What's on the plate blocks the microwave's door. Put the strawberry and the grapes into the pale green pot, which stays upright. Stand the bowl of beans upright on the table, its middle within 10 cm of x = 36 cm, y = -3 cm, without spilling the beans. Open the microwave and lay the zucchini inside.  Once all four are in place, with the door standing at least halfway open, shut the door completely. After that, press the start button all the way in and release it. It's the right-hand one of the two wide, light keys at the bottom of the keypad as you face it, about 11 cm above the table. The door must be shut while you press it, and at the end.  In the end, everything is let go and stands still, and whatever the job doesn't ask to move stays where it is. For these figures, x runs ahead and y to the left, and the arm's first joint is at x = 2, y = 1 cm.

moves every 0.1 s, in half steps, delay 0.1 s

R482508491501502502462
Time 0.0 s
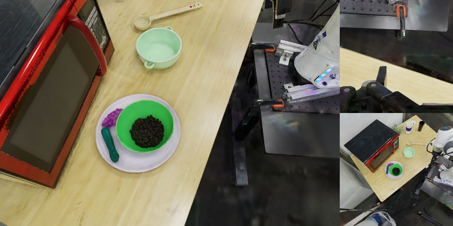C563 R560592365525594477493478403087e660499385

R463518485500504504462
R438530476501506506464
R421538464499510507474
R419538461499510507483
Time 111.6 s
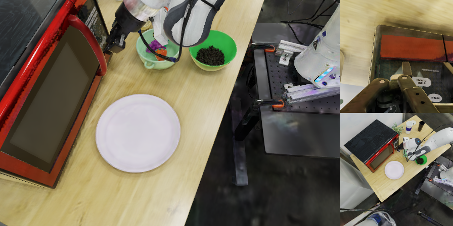C563 R451629379439580500500499400040e572510380

R505498504
R504496503
R501494502
R502494499
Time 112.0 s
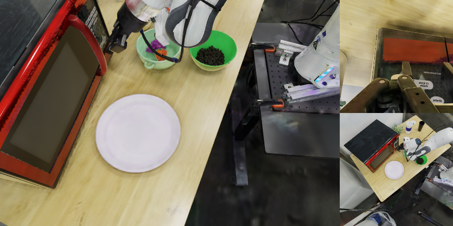C563 R451629380439579500499499400040e572510380

R502494499
R501494497
R503496496
R504498498
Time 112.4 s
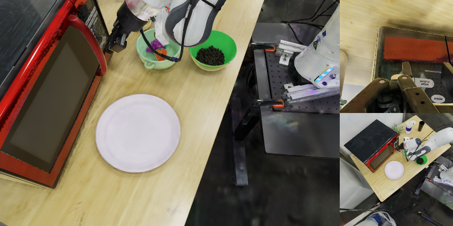C563 R451629380439579500499499400040e572510381

hold
hold
hold
hold
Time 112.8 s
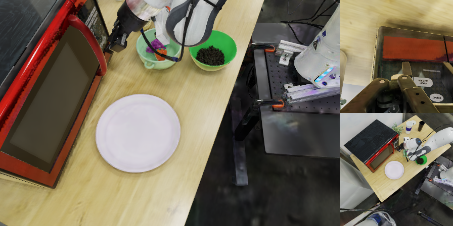C563 R452628380439579500499499400040e573510381

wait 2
R494502501
R489502501499498498500
R486502503
R484502504
R479502504
R477504503
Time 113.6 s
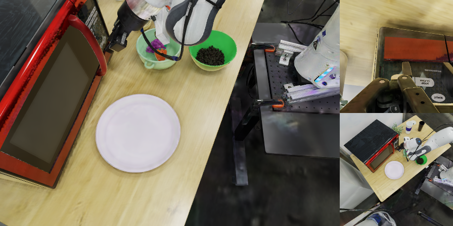C563 R451628380439579499498498400040e573510381

R473504500
R471506501
R471508501
R470510502
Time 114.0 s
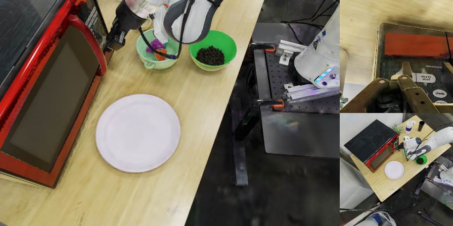C563 R450627380439579499498497400040e573510382

R472514503
R474514502
R476516501
R478516500
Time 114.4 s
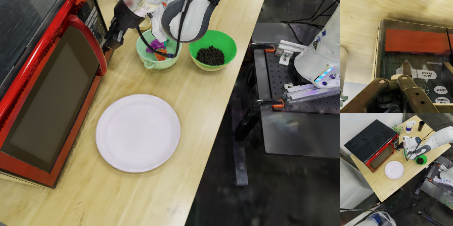C563 R449627381439579499498497400040e573510382

R479516502
R480516501
R480514501
R483510502
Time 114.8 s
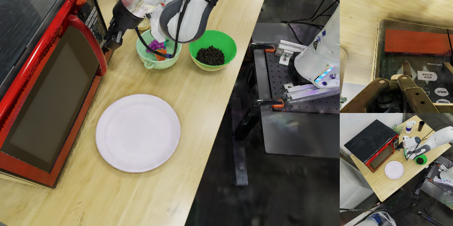C563 R449628380440580499499498400040e572511382

R484504504
R484498504
R484496504
R484496504
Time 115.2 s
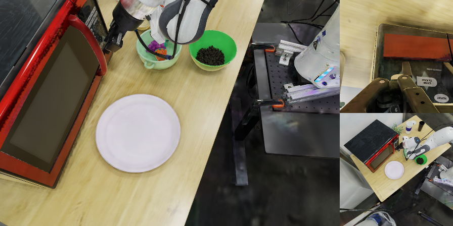C563 R449629380441580499499498400040e571511382

R504492500
R524488494
R548476489501500502540
R571464481501500502540
R594438472502500504540
R608416464502500504537
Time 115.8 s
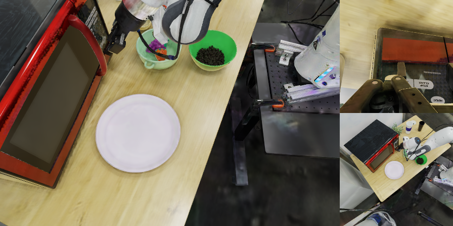C563 R453628379441581498500498400059e575508381

R605412468500502504528
R600414471499504503520
R579440484498504501511
R560464494
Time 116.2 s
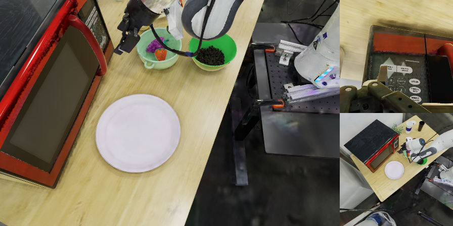C563 R461618374439580499500499400087e584502377

R544484498
R534494505
R528496506
R526494502
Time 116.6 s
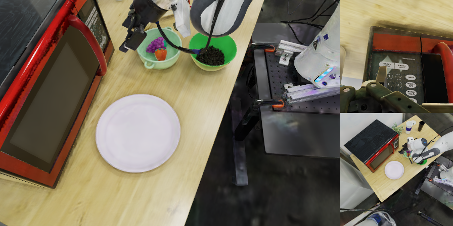C563 R465616374440580499500499400088e589500376

R521492498
R516490496
R510492497
R504496500
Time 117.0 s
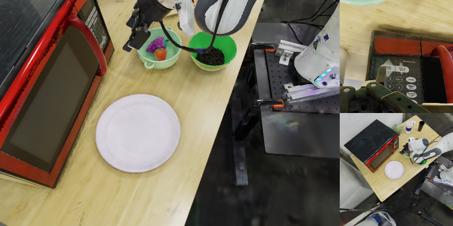C563 R468615374440580499499498400088e591499376

hold
R496502502
R496504502
R496502500
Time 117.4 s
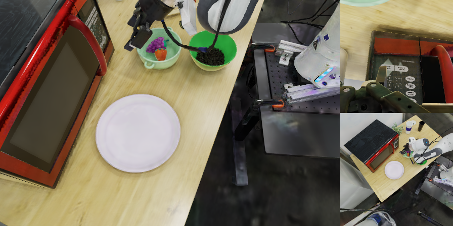C563 R468615374440580499499498400088e592498376

R496502500
R496502500
R496502500
R496502500
R496502500
R496502500
R496502500
R496502500
R496502500
R496502500
R496502500
R496502500
R496500500
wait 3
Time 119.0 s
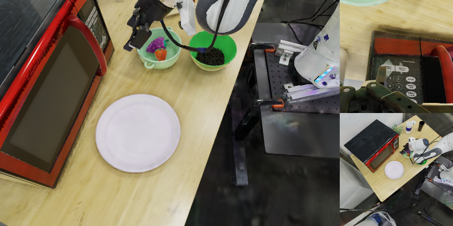C563 R468615374440580499499498400088e591498376

hold
hold
hold
hold
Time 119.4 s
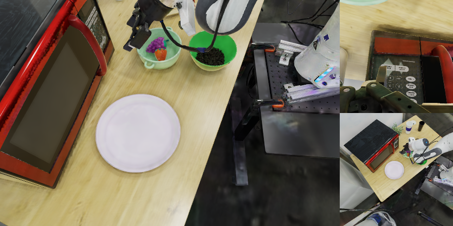C563 R468615374440580499499498400088e591498376

hold
hold
hold
hold
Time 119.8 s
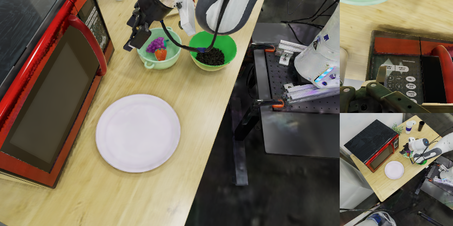C563 R468615374440580499499498400088e591498376

hold
hold
hold
hold
